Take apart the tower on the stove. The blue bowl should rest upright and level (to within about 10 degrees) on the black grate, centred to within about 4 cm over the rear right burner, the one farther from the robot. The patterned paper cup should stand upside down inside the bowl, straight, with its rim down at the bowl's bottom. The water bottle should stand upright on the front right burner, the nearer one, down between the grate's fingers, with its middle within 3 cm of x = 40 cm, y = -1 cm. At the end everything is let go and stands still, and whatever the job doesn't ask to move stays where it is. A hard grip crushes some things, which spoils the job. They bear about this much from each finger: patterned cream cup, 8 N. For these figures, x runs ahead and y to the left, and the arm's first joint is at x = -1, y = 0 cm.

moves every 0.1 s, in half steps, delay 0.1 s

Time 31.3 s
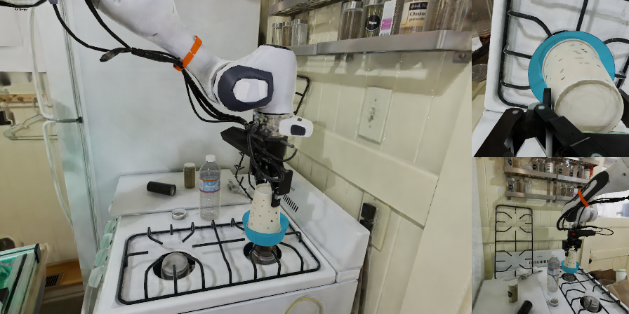C519 R522582400503600502455499589065e416469361

R512526499
R512526501
R512524501
R512524501
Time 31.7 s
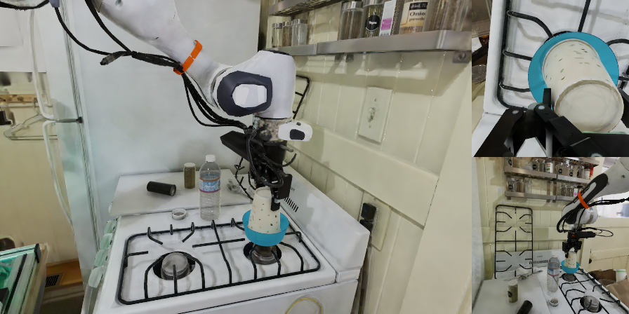C519 R522584400503600502455500589065e416470361

R512522501
R512522501
R512522501
R512518501
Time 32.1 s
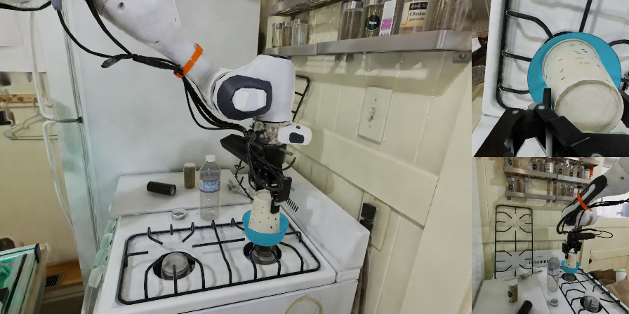C519 R522586400503600502455500589065e417470362

R512514501
R512512501496500498517
R512510501496500498517
R510510501496500498514
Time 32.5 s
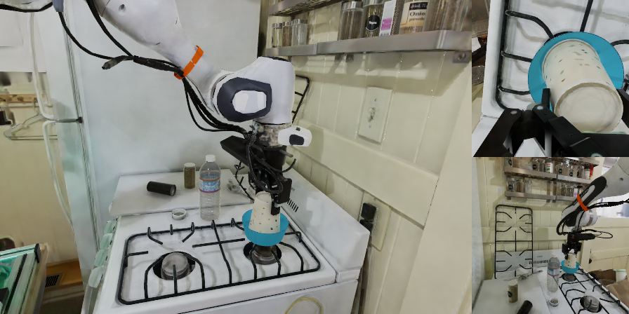C519 R522587400503600502455500589072e418471362

R510506501496500498505
R510502501
R508498501
R506496500
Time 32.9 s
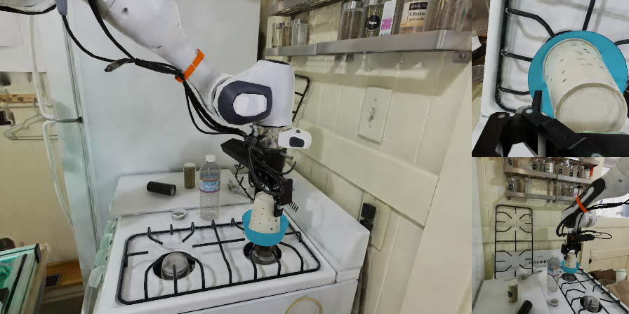C519 R523588400504600501454501589082e418471363

R504496498
hold
hold
R498500496
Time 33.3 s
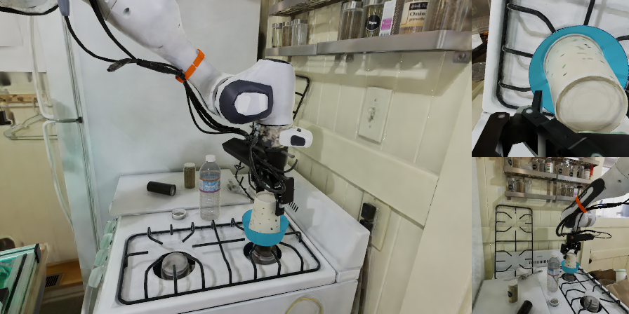C519 R524588400505600500454502589082e419472363

R496500498
R496500498
R496500498
R496500498
R496500498
R496500498
R496500500
hold
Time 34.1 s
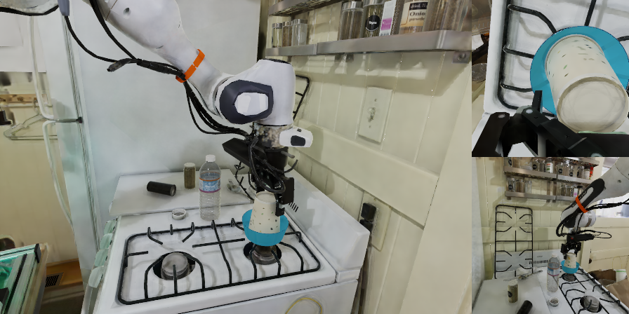C519 R524588400505600500455502589082e419472363

R498482500
R498464500
R500424500
R498388500
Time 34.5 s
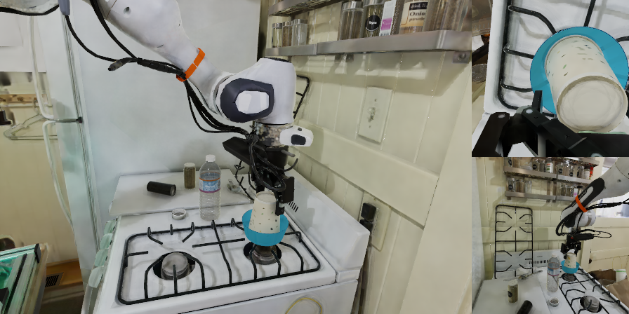C519 R524587400504600500455502589082e418471363

R485356509
R469340516
R446370532502500500473
R431404543502500502473
